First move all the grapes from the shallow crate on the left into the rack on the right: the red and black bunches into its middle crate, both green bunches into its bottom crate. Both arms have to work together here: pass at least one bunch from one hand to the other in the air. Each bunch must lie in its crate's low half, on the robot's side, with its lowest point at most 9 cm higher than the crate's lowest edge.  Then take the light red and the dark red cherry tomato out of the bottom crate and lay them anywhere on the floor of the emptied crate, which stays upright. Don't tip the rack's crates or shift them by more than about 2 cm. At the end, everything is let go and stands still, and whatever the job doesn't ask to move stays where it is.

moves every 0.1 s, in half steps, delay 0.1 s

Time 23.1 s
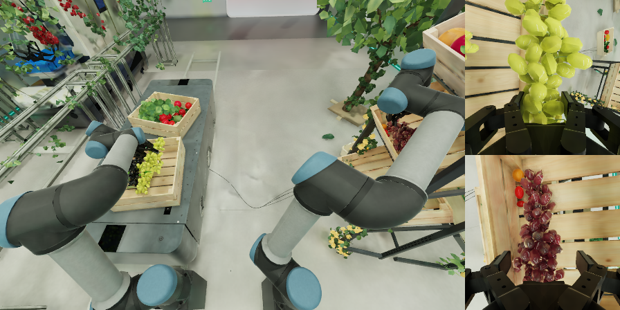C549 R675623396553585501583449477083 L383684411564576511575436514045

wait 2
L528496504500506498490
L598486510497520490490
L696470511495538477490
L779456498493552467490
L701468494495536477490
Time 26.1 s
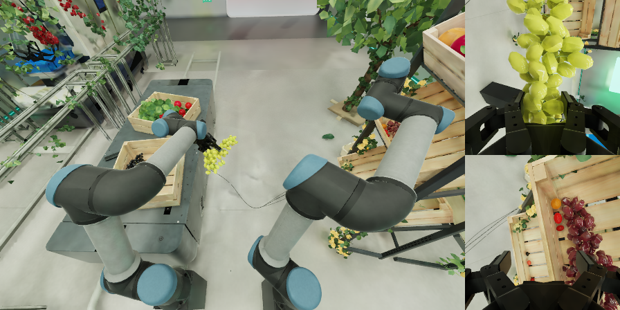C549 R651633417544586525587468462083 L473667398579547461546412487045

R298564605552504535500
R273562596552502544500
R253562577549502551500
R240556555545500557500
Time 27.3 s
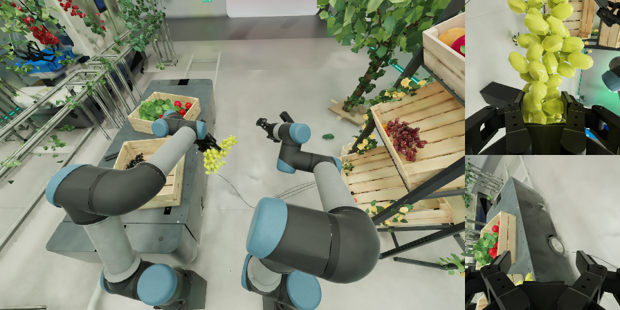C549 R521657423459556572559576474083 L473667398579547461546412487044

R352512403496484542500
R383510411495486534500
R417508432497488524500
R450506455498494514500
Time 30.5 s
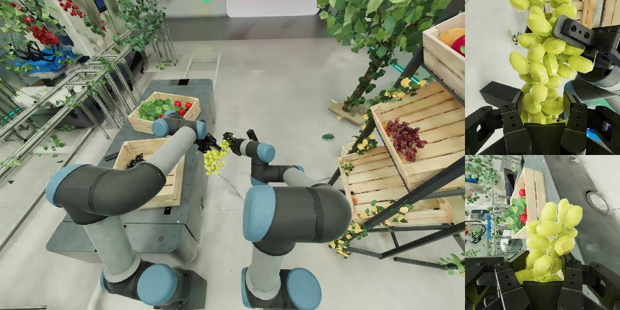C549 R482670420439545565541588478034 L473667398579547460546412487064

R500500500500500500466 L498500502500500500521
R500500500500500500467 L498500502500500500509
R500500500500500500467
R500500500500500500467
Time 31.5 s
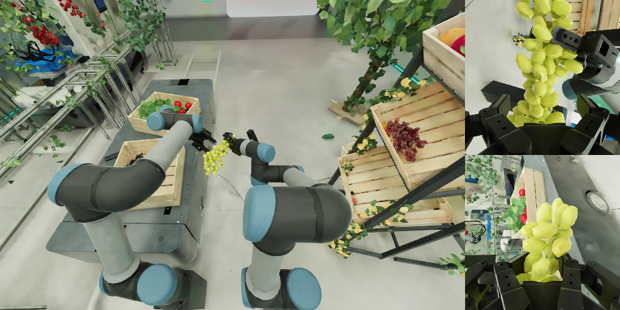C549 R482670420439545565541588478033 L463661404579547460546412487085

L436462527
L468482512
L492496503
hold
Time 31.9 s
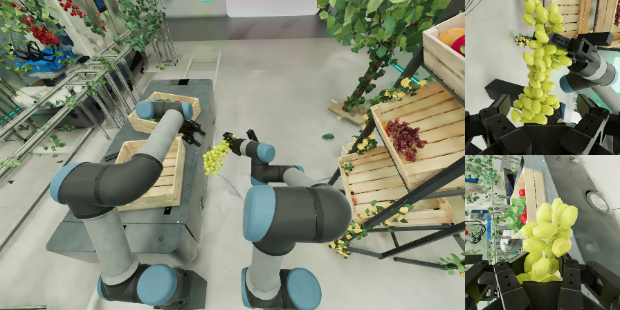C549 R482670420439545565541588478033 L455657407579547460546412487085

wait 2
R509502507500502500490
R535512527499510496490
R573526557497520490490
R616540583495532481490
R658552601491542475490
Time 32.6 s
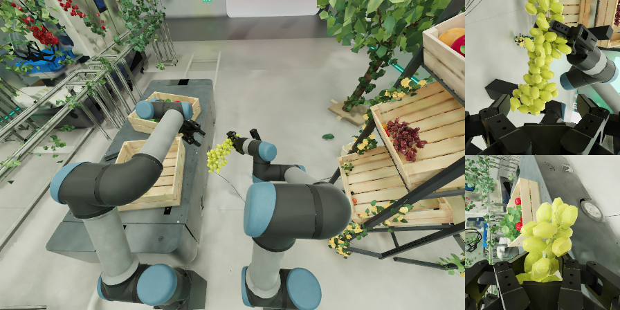C549 R493674428448549570543586472033 L455657407579547460546412487085

R695562608488550470490
R730570605485554466490
R758574592483558463490
R781574573479560461490
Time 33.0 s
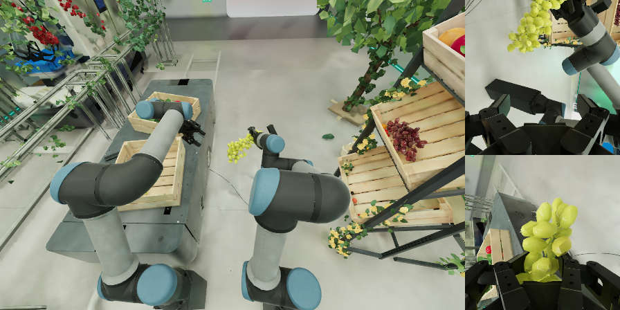C549 R531685446485562577547573450033 L455657407579547460546412487085

R792570549477562460490
R796564523474560458490
R791558496471558460490
R776548474471556462490
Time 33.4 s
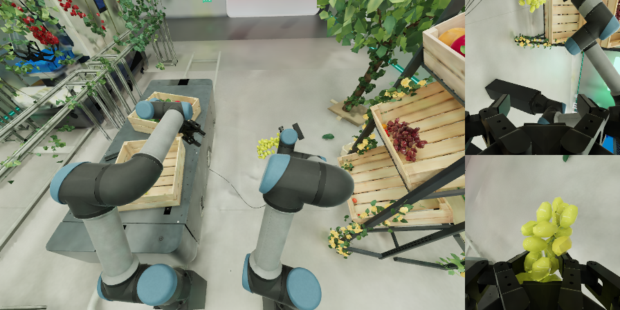C549 R584697451529571563538552424033 L455657407579547460546412487085

R754540457470552466490
R726530445472546468490
R692524442474540472490
R653516445477532477490
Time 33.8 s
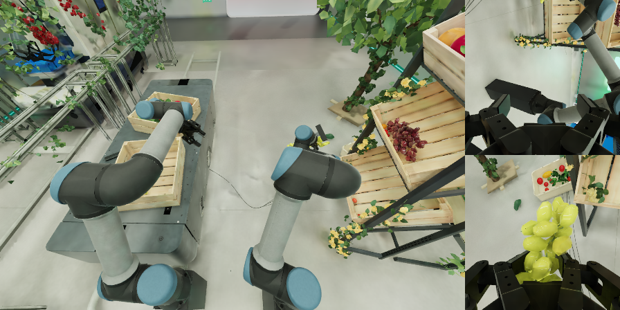C549 R626703442560571537521531407033 L455657407579547460546412487085

R613510455482524483490
R569506471489514490490
R532504486495506495490
R508504497
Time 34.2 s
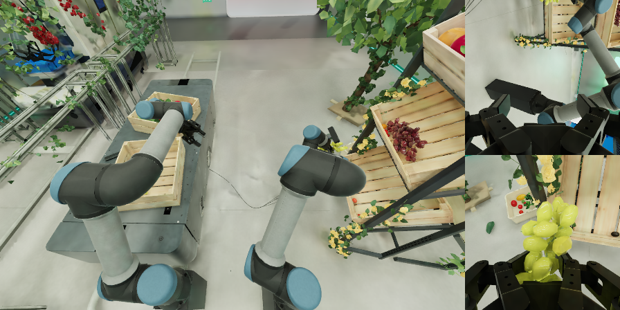C549 R641704436569568524512522403033 L455657407579547460546412487085

hold
hold
hold
hold
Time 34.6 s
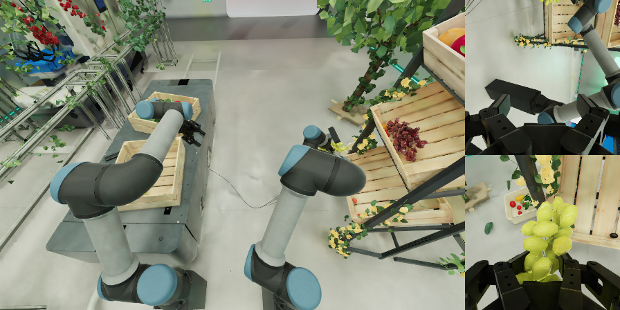C549 R641704436569568524513521403033 L455657407579547460546412487085

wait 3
R538492501501504494490
R628476496501510478490
R736458476498520457490
R795450442494530445490
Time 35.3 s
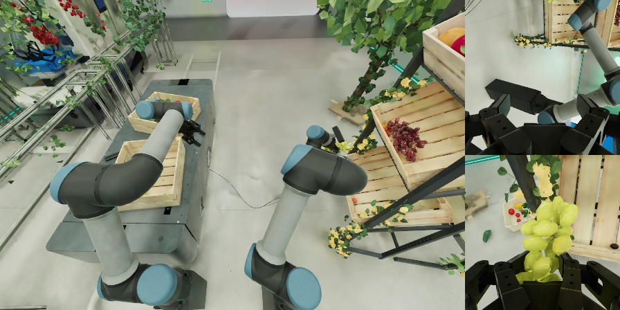C549 R668699434581556518508519402033 L455657407579547460546412487085

R699468449495522463490
R660478435494522471490
R606486446497516481490
R591486456496514483490
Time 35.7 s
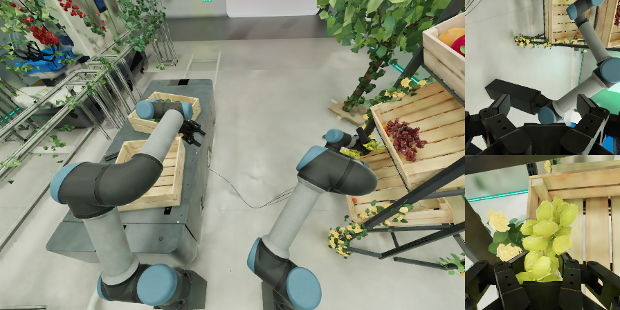C549 R696695424591541505499515401033 L455657407579547460546412487085

R522496487499504496490
R500500502
hold
hold
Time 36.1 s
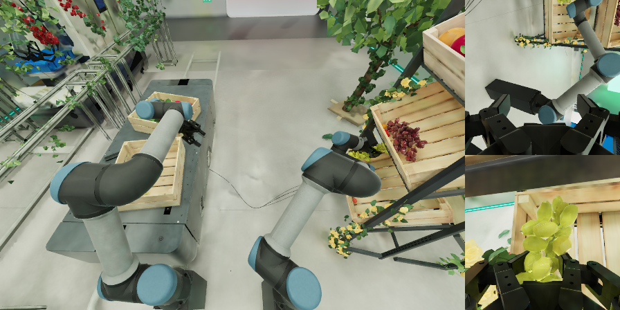C549 R699695422592539504497515401033 L455657407579547460546412487085

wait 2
R532542502507500507490
R599636502523504523490
R657726490537510537490
R617674488528510530490
R577622482519508521490
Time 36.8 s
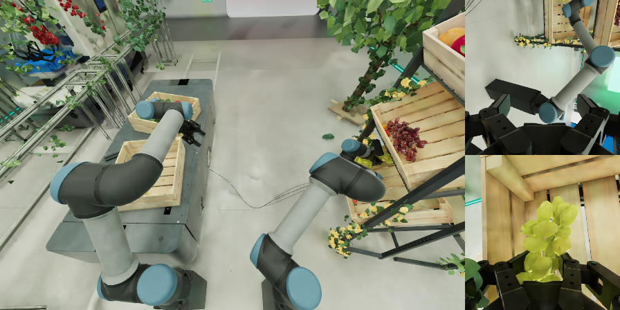C549 R719724421584553508489530405033 L455657407579547460546412487085

R527546492507502509490
R523534493505502507490
hold
hold
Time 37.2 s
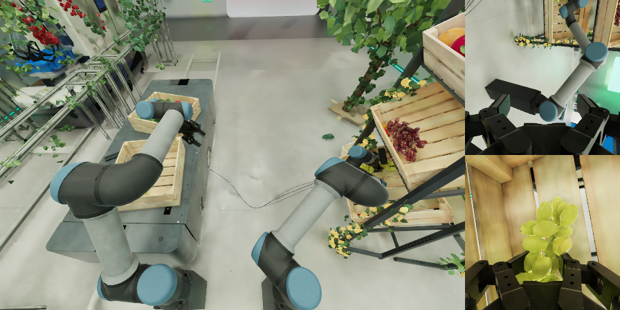C549 R723729420582556508487532406033 L455657407579547460546412487085

hold
hold
R498500498500500500535
R496500497500500500535
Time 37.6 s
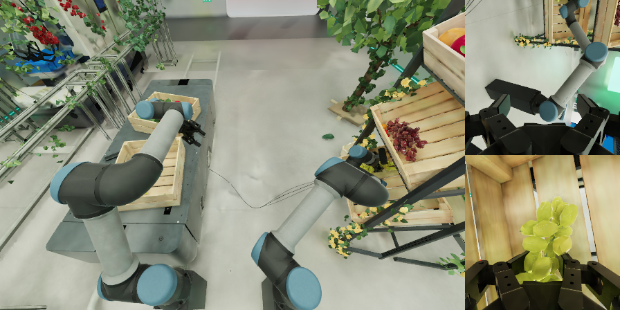C549 R723729420582556508487532406033 L455657407579547460546412487085

R498500498500500500535
R500498500500500500528
R500496500502500500515
hold
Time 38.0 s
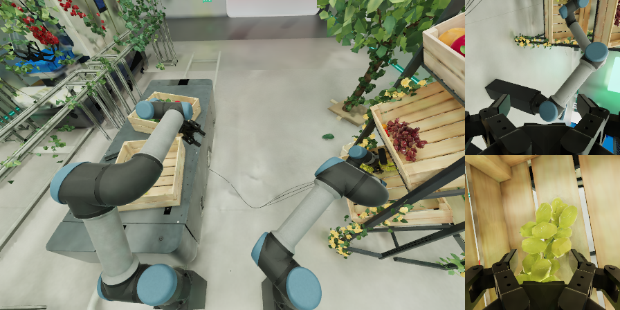C549 R722730420582557508487532406067 L455657407579547460546412487085

R500496500
R502496502
hold
hold
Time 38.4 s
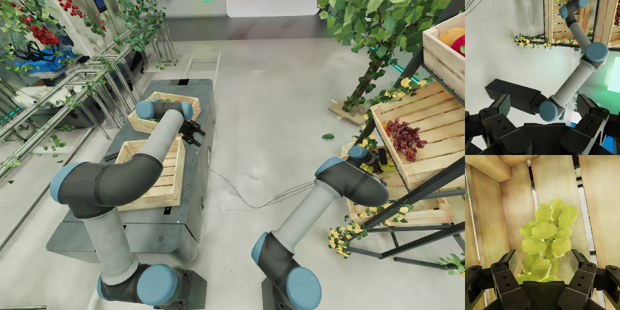C549 R722729420582556509487533406067 L455657407579547460546412487085

R480486499
R436454497
R394426491
R398430490
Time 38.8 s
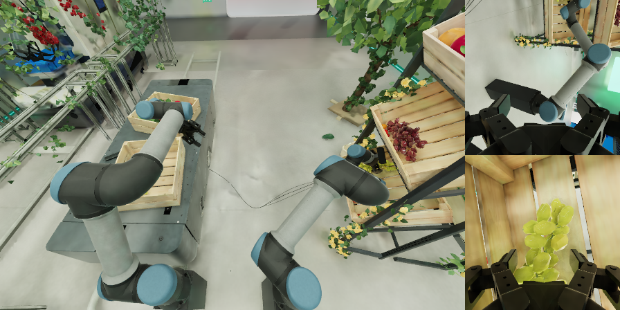C549 R713723419582557508487533406067 L455657407579547460546412487085

R443462492
R484486500
R498498502
hold
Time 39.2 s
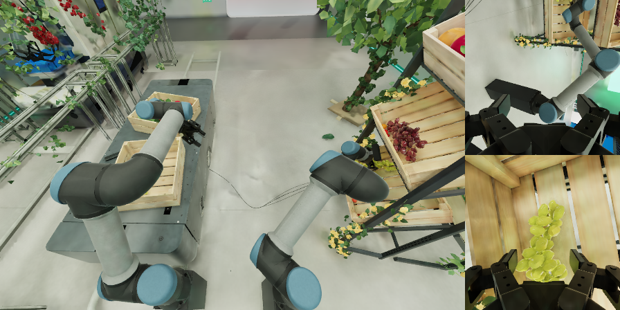C549 R706718418582557508487533406067 L455657407579547460546412487085

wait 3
L491498491502500502500
L464496471505500509500
L424494439509500519500
L382492405516498532500
L352494376518494543500
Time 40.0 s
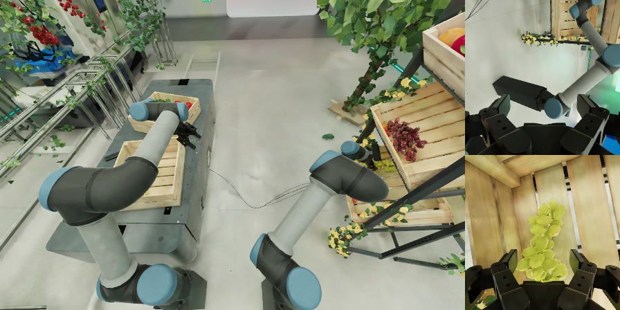C549 R706718419582557509487533406067 L444657398573557463555418483085

L330500355521490551500
L316510339522486558500
L312520326524482562500
L315526323521478564500
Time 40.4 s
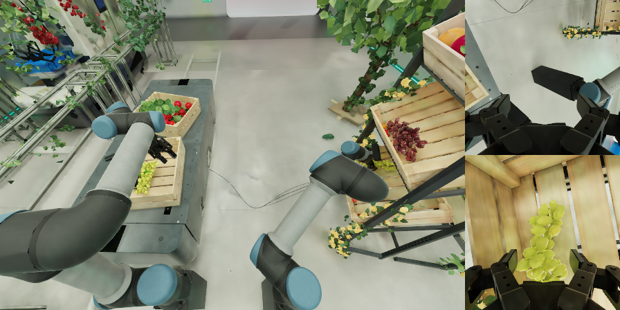C549 R706718419582556509487533406067 L413659370551583476580444479085

L324532326521474564500
L339534336520470561500
L361532351516470557500
L388526373513472548500
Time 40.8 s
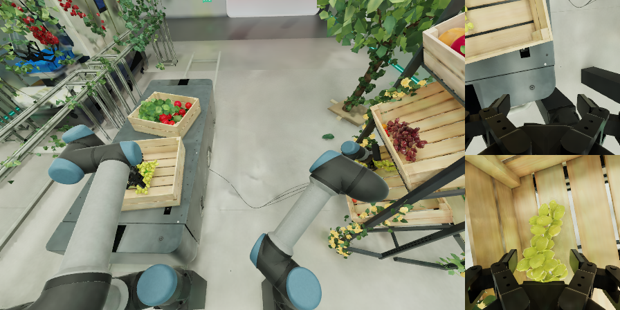C549 R706718419582556509487533406067 L383665341518598493598481490085

L417520402511478536500
L450512437507486523500
L478504473503494510500
L495500491
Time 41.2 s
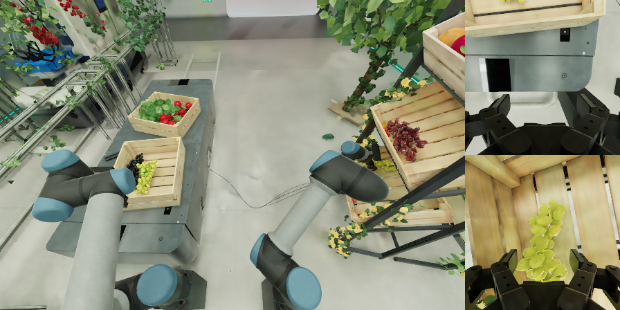C549 R706718419582557509487533406067 L372668327501600499600499499085

L498498500
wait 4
R490498511500498500500
R458496543500492502500
R409492590497480506500
R349486639496470512500
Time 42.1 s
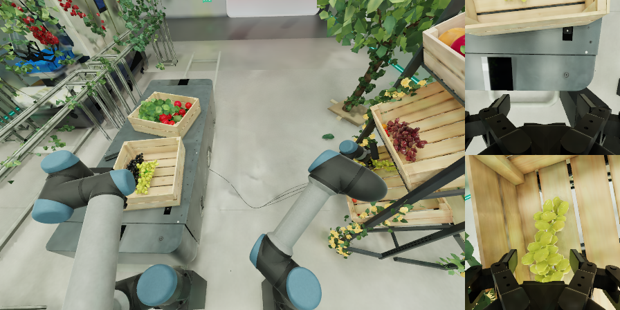C549 R696718428580558514493532405067 L372668327501600499600499500085

R292480673496460516500
R231474693496452518500
R310482629496466512500
R275480624496462514500
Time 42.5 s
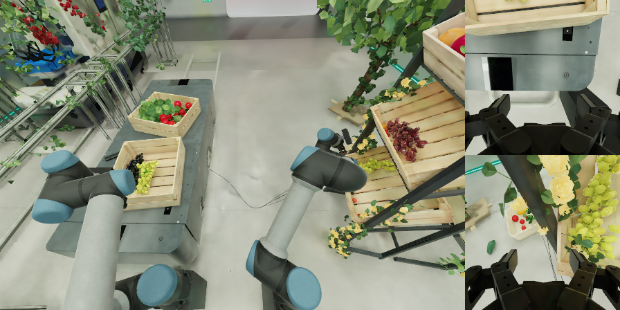C549 R658714456569565530513530405067 L372668327501600499600499500085

R209476629494454517500
R238478613494458515500
R204474592492456517500
R147470570487448518500
